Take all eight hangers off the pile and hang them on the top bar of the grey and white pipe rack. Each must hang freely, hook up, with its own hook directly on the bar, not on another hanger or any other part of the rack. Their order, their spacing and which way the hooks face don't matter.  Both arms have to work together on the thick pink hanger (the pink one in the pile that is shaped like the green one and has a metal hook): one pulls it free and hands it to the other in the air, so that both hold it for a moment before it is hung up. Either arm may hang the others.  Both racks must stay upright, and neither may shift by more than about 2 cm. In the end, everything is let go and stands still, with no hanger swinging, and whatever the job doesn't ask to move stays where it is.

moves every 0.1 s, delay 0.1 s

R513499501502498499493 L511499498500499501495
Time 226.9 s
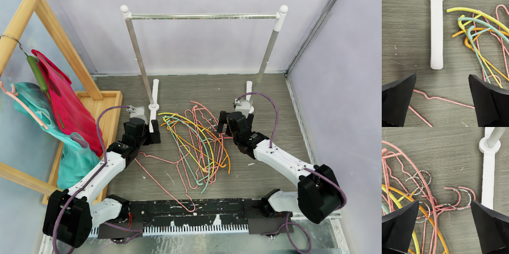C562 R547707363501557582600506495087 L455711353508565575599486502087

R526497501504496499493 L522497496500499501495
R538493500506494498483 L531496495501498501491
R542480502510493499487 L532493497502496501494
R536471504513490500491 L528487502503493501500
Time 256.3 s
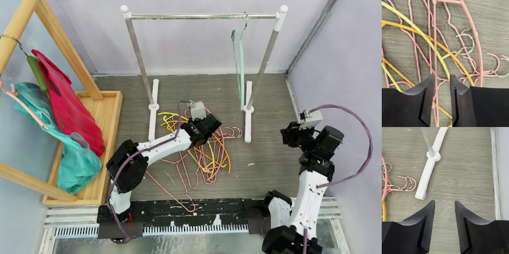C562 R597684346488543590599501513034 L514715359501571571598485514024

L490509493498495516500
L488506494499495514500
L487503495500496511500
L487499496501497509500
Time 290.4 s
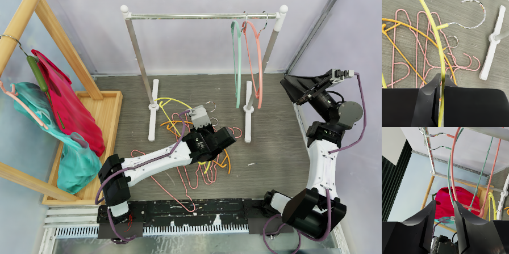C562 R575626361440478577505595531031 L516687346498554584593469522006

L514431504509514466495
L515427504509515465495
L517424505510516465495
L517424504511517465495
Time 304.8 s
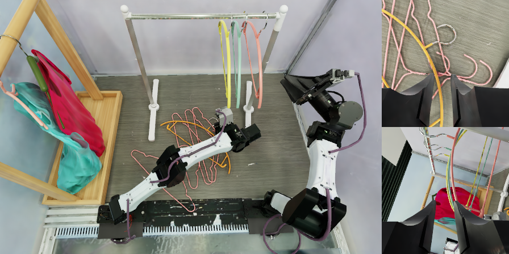C562 R575626361441478578505595531031 L535716358476561575593494535027

L490509498501499508500
L492508498500499507500
L495503499500500504500
L498499500
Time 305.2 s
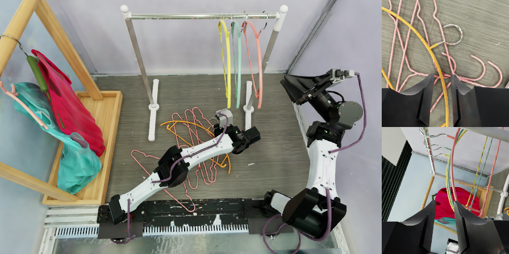C562 R575626361441478578505595531031 L533718357471559576593500536027

L499496501
L500497500
L500497500
L500497500
L500497500
L499497499
L499498499
L499498499
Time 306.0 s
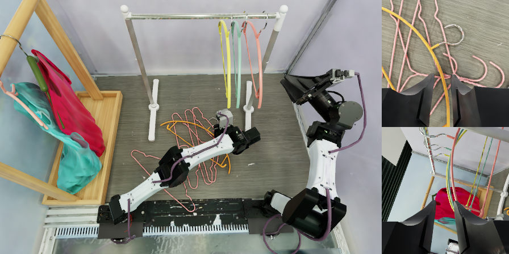C562 R575626361441478578505595531031 L532719357470558576593501536027

L500496500
L501494500
L501494500
L501495500
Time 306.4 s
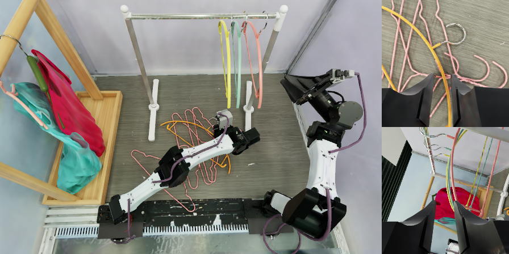C562 R575626361441478578505595531031 L532719357470558575593502536027

L501496500
L501498500
hold
L501502500
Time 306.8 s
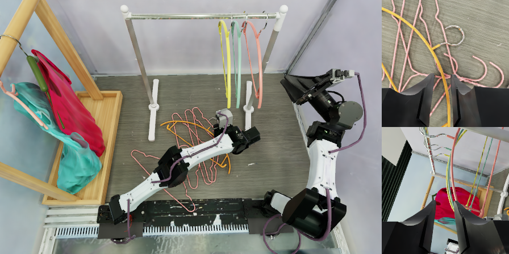C562 R575626361441478578505595531031 L532718357470558576593500536027

L501502500
L501510501
L502517502
L502521502
L503521502
L504518503
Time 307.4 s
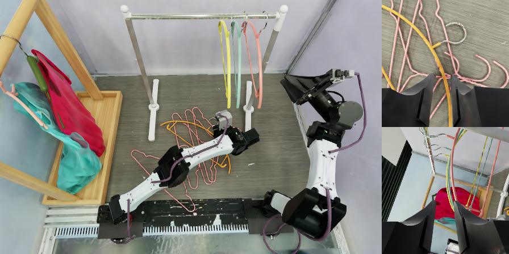C562 R575626361441478578505595531031 L532721357470558575593502536027

L504517503
L503514503
L502515502
L501516502
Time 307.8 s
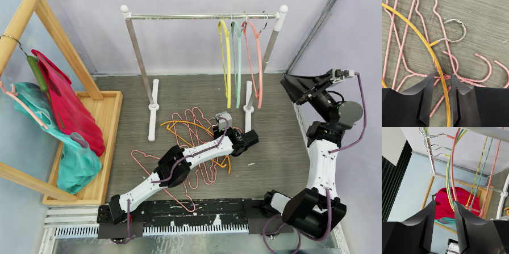C562 R575626361441478578505595531031 L532724357470558576593500536027

L501517501
L501515502
L501512502
L501509502
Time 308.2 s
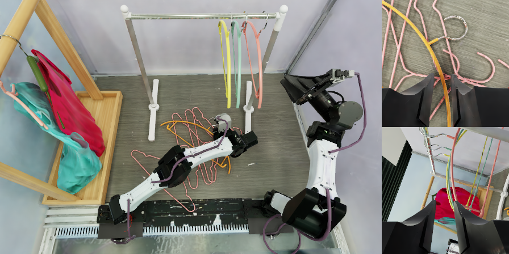C562 R575626361441478578505595531031 L532726357470558576593500536027

L501508501
L500508501
L500508501
L500508500
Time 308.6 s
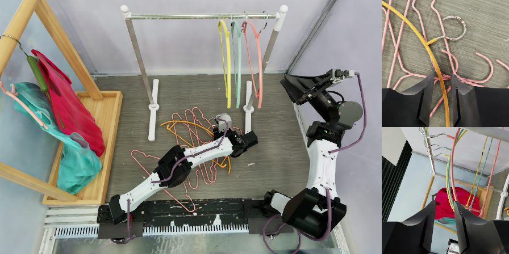C562 R575626361441478578505595531031 L533727358471558576593499536027

L500507499
L500507499
L499507499
L499507499
L499507499
L499507499
L499505499
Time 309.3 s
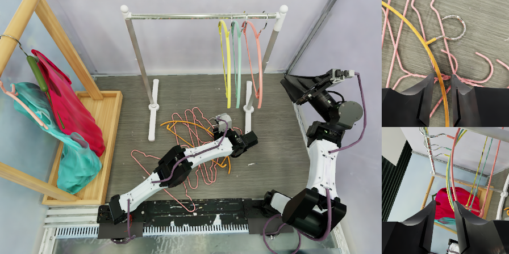C562 R575626361441478578505595531031 L533727358471558576593500536027

L500503499
hold
hold
hold
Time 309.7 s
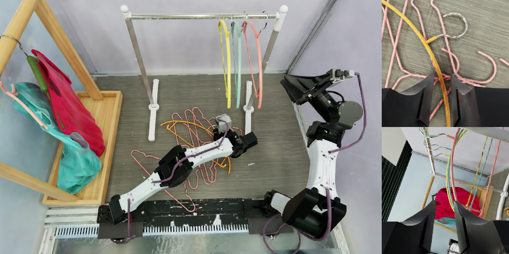C562 R575626361441478578505595531031 L533729357471558576593501536027

hold
L499502501
L498504502
L498504501
hold
L501497502
L501496502
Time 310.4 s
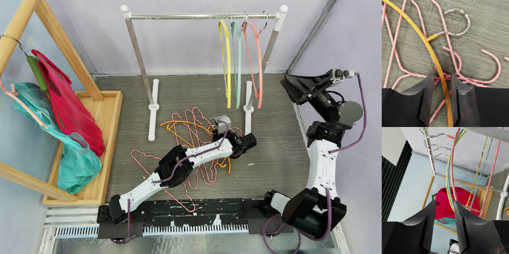C562 R575626361441478578505595531031 L532731357470559575593502536027

L501496502
L501497502
L500497502
L500497501
L499497501
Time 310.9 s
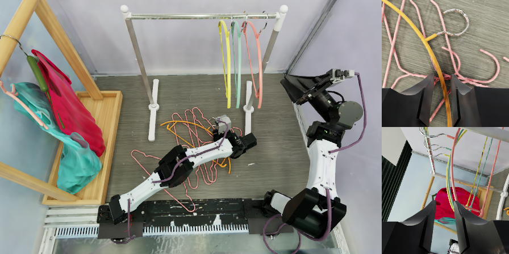C562 R575626361441478578505595531031 L533731357471558576594501535027

L499496501
L499496501
L499496501
L499496501
L499496501
L499496501500499499473
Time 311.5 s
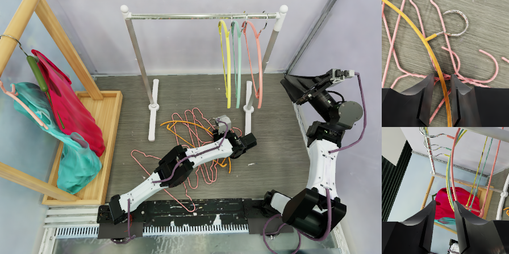C562 R575626361441478578505595531031 L533731357471558576594501535027

L499496501500499499473
L499497500500499500483
L499498499500499500495
L500498499500499500495
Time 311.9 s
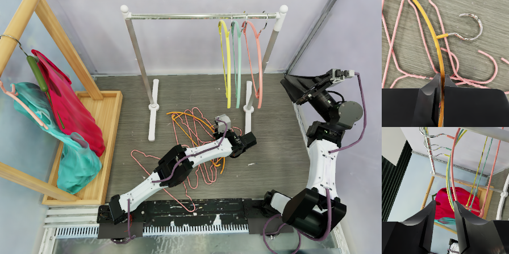C562 R575626361441478578505595531031 L533731358471559576593500536006

L501498498500500500495
L501491499
L502485499
L502479499
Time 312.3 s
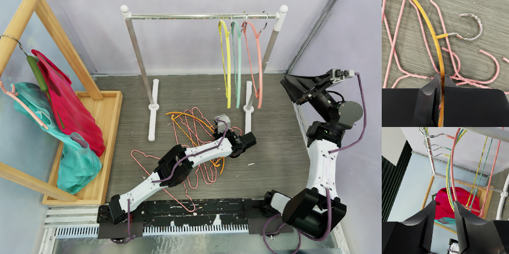C562 R575626361441478578505595531031 L532730358470559575593501536006

L502475500
L498472498
L496468496
L492463493
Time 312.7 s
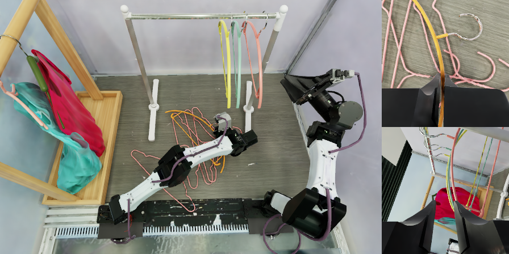C562 R575626361441478578505595531031 L531726357470559575593503536006

L491458492502500497495
L489456491503500497495
L486461490
L489477492
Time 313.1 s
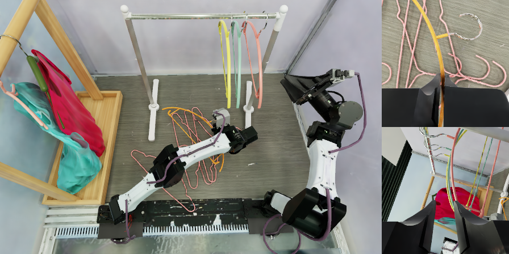C562 R575626361441478578505595531031 L529714356471559575593500536006

L493490495
L497499496
L498502497
L499502497
